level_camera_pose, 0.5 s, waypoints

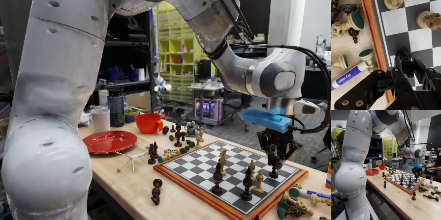R 330 332 616, -1 100 0, -46 0 89, 21. Camera 409, 0 25 97, 100 1 0
R583583404499600500454500589021

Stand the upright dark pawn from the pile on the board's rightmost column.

R583583404499600500454500589000
